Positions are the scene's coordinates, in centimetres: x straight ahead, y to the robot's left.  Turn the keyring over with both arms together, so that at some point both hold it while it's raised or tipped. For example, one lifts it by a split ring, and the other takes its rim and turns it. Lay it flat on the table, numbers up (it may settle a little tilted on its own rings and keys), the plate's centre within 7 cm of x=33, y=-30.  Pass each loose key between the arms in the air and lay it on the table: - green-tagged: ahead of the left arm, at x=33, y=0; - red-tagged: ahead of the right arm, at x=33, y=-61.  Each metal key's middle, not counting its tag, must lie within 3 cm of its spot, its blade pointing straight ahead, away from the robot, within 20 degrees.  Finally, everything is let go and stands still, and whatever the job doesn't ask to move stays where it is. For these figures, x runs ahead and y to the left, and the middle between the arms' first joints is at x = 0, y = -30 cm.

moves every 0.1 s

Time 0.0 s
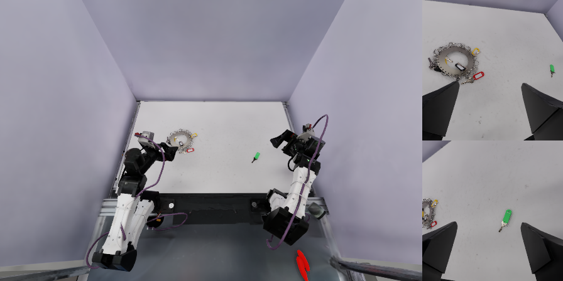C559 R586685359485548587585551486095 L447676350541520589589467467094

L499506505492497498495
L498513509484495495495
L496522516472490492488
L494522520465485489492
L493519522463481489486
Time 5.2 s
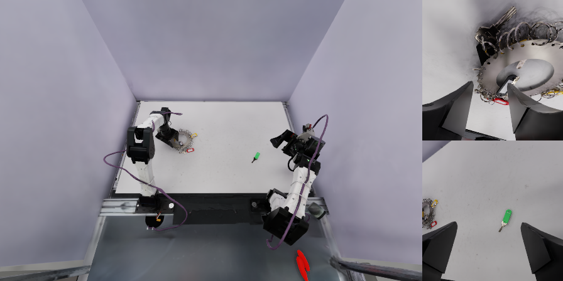C559 R586685359485548586585551486095 L438734385499600502554499584053

L501518492495502499500
L502511494497501499500
L501503498
hold
hold
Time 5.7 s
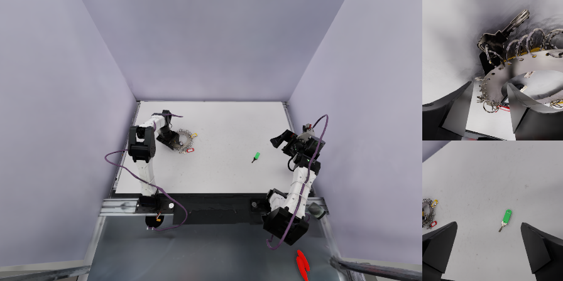C559 R586685359485548586585551486095 L438738384499600498555502583053

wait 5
L500498500
L500498500
L500498501
L500498501
L500498501
L500498501500500500460
L500498501500500500460
L500498501500500500460
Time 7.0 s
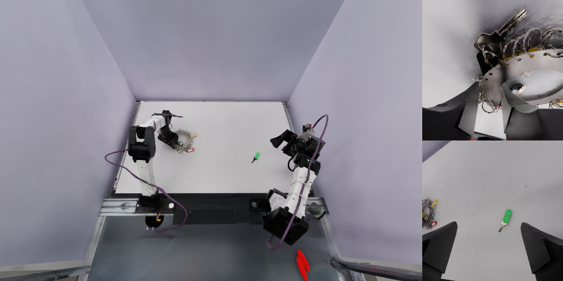C559 R586685359485548586585551486095 L439738383500600498555502583032

L500498501500500500469
L500498502500500500469
L500498502500500500469
L500498501
L500498502
L500498502
L500498502
L500499502
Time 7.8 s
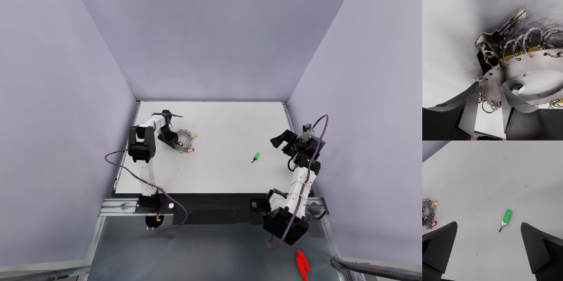C559 R586685359485548586585551486095 L439738384500600498555502583032

hold
hold
hold
L502487500501500499490
L504474500502501499490
L510457499504504496490
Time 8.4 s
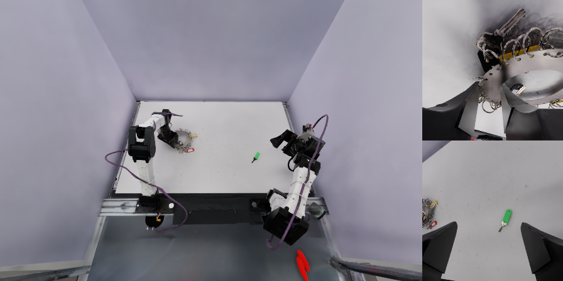C559 R586685359485548586585551486095 L439736384500600497555502583032

L515444498508506494490
L527439496515512487490
L537440494521518480490
R493499500502499504500 L547454492524524476490
R487498501504497508500 L553471490525529474490
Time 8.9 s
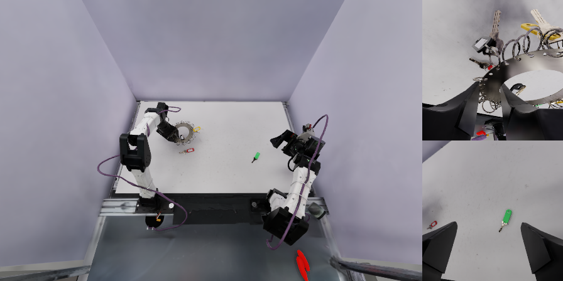C559 R586686359485548586584552486095 L446716382516598515564479573032

R472495502508494516495 L554483494527531474490
R460490504513490523495 L555485499530532474490
R447485505515485530493 L555480503534532474490
R440479506516481534500 L555474506537533474490
R437475506514477536493 L555470506539534474490
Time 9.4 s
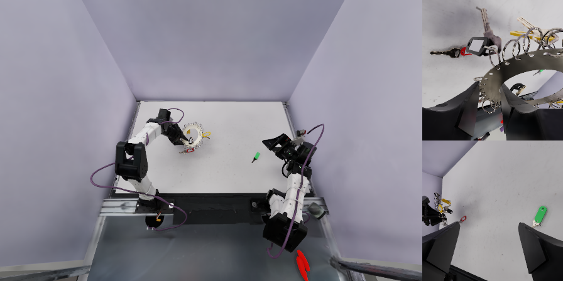C559 R571688359464533587566575499087 L462714378547584528573445540032

R437472506512475537495 L555469505539535474490
R438470504509472536493 L554469502540535475490
R440470503506470535500 L554468500540535475490
R442471501503468532493 L553466497541536476490
R442469499502467530500 L552464496542536476490
